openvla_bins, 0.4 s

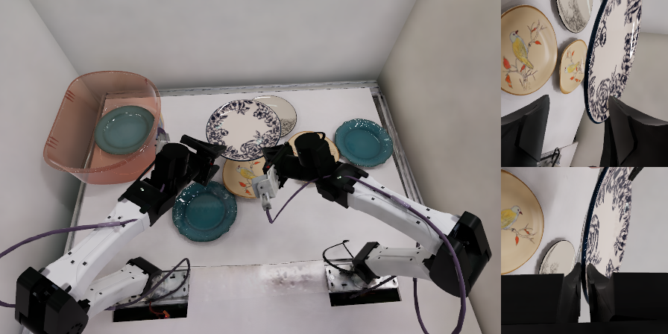R 40 -38 820, -78 -16 61, -30 -76 -58, 5. L -93 -27 817, 32 -47 82, 35 -75 -56, 63. Camera 940, 0 -49 -87

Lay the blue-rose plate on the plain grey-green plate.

128 128 128 128 128 128 0 133 127 137 128 128 128 65
